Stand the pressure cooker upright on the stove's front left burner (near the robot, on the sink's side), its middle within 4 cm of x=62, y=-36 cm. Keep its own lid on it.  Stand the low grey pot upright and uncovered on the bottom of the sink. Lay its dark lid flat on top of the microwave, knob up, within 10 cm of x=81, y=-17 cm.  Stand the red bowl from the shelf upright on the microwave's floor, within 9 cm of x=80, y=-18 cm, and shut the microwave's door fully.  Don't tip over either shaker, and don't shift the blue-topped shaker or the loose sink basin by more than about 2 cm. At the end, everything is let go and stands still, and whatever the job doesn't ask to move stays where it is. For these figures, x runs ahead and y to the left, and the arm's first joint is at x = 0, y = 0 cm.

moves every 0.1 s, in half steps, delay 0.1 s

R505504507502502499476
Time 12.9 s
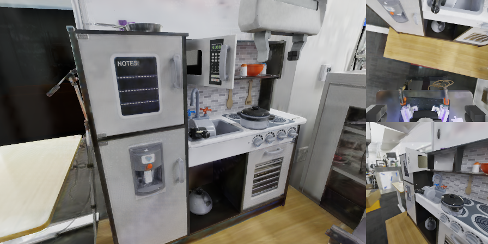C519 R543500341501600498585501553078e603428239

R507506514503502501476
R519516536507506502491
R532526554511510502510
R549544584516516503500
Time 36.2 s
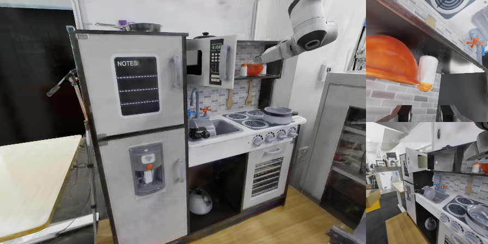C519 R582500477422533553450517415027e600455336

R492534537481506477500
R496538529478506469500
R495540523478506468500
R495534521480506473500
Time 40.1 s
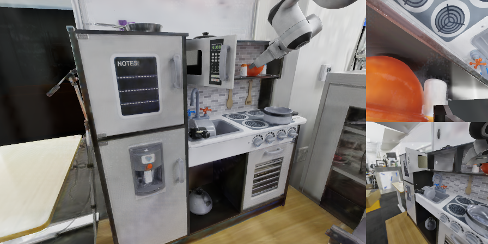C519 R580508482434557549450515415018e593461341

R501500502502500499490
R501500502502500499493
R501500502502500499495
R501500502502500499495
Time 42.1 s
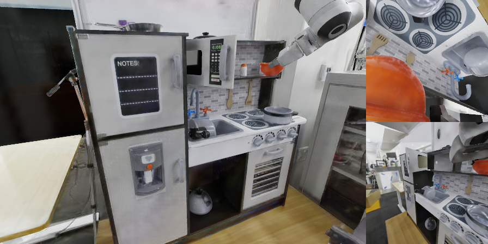C519 R587506449432558546454516412007e595436318

R367492431501478504500
R350494431501474504500
R344492431501474504500
R348490431501474502500
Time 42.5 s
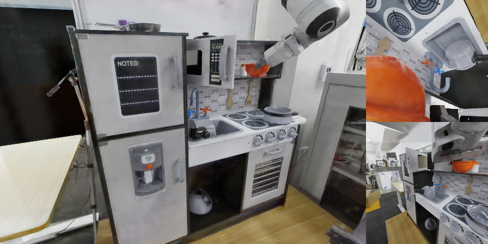C519 R567506439427558536466515407007e590431312

R357490434501476502500
R383488446501482502500
R406490457501486504500
R439490473503492503500
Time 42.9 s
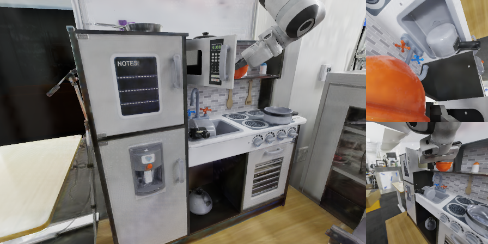C519 R544506429422558524481515403007e585428308

R462492484503496503500
R483492495
R494490502
R500490506
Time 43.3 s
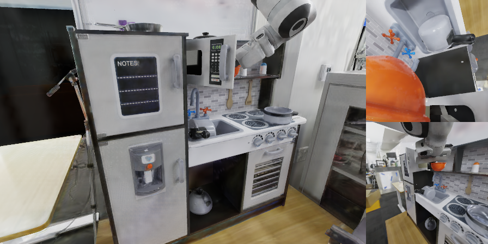C519 R537506425421558521485515402007e583428306

R501488508
R501488508
R501488508
R502490506
R501494504
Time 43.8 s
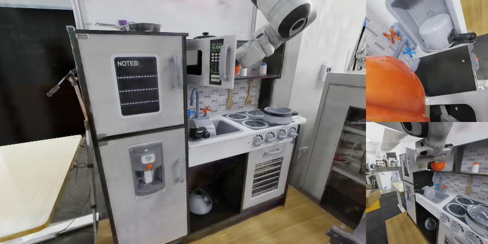C519 R537506425421557522484515402007e583428306

R501496502
hold
hold
hold
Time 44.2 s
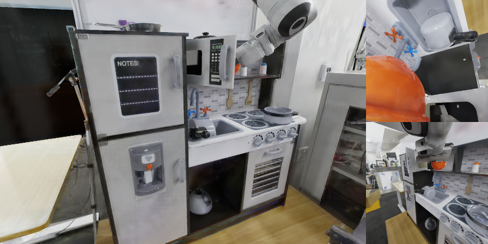C519 R537505426421556523483516403007e583427306

R491502505
R483502511
R457504524
R432504537
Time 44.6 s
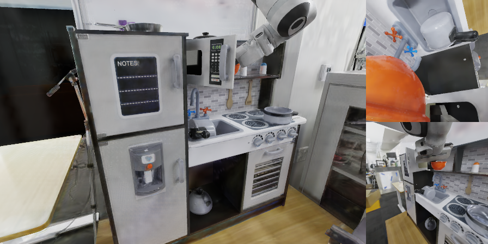C519 R536505426421557523483516403007e582428306

R411506555
R395510569
R400516583494500502500
R410522592494500502500
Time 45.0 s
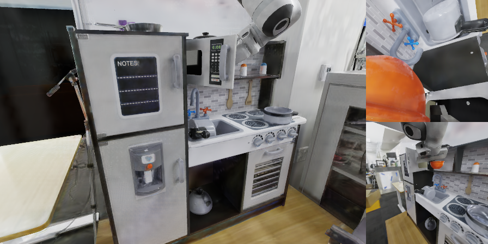C519 R524504429421557524484518403007e579429309

R426524596494500502500
R437524597494500500500
R444518592494502500500
R449514588494502500500
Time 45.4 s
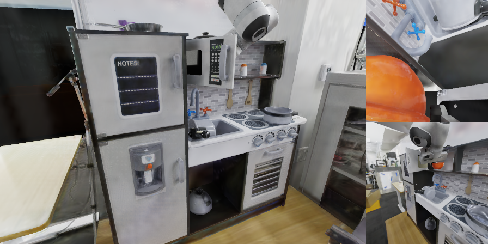C519 R512506440421556523484518403007e576436319

R459516570
R473520554
R486520539
R496518529
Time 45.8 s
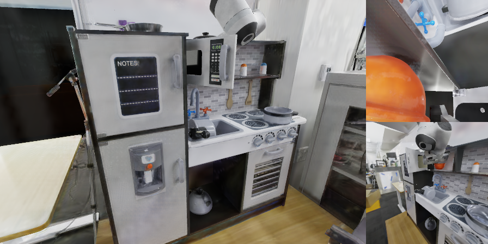C519 R507507446420555523484518403007e574441325

R500512523
R499510520
R500508517
R498508511
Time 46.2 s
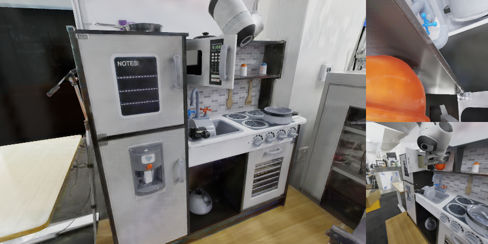C519 R507508448421557523483517403007e574443327

R498506505
R498504501
R499504496
R501504496
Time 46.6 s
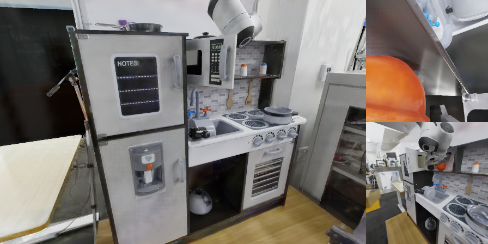C519 R507508450421557523483516403007e573444328

R501504496
R501504496
R501502496
R501502496
R501502496
R501502496
